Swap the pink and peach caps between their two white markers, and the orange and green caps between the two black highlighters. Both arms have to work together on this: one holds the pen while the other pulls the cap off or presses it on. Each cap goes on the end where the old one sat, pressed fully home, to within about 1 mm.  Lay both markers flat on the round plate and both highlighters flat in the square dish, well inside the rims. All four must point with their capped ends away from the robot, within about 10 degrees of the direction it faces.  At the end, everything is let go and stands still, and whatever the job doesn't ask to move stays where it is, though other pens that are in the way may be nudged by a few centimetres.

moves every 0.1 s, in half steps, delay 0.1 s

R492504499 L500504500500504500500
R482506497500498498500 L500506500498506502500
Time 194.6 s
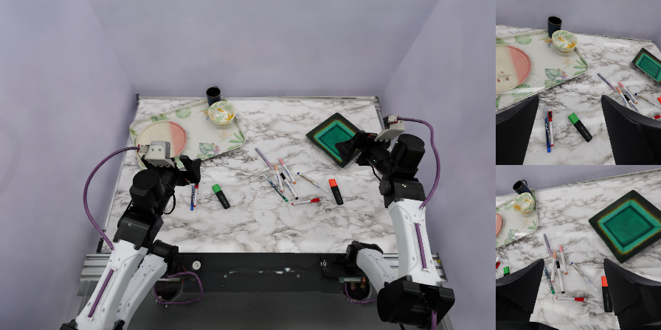C560 R585675374470531590593532520084 L458674360519518597596478485084

R459516491500496496500 L502516500496516504500
R439520487500494494500 L504522498494526506500
R427524483499494492495 L510532497493534511495
R425522486501496492495 L518536495491542511495
R433522491501500492500 L528538494491546511500
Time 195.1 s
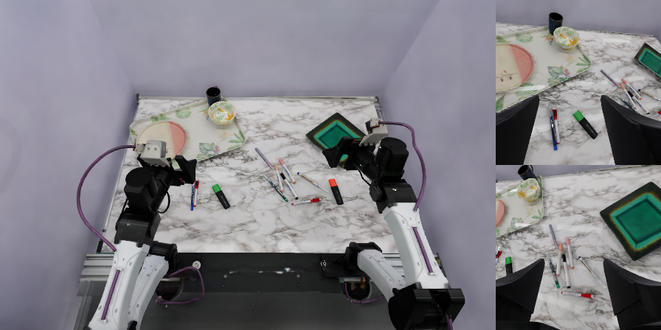C560 R574680371464535587592529526081 L454677361523521595596479481081

R435522493501502492500 L529536492491550511500
R436516497506504494500 L527536490493550513500
R432516499506504494500 L527534488495550512500
R456508507506506498500 L525522486499540508500
R456508507508508497494 L525520486499540508495
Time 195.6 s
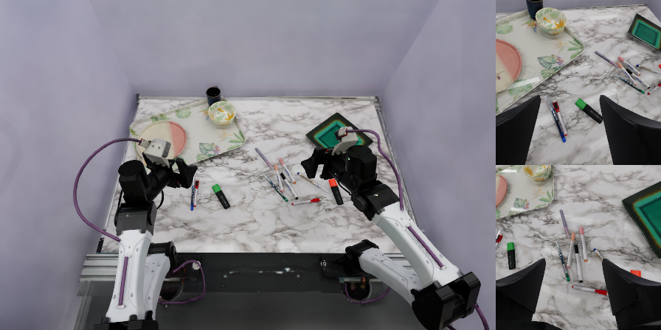C560 R558687366460541582592523533080 L456684362541529587591483463079

R450506506508506497494 L523522486499542510495
R428512499508502497500 L517530489497544512500
R444504502506502500500 L515520491499534508500
R448506506508506499500 L517512489503536508500
R444504504508506499500 L517504487507538510500
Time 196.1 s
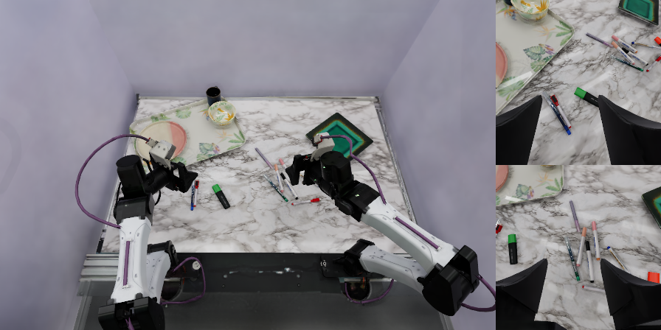C560 R546693364460544580592518536074 L457692361554537576584484448075

R426510500508502499500 L515506489507542512500
R440504500506500502500 L513498491507534508500
R442496504508504503495 L515502491505536508494
R436490507510504505495 L515506487505538508494
R416494500510500503500 L513506487507542510495
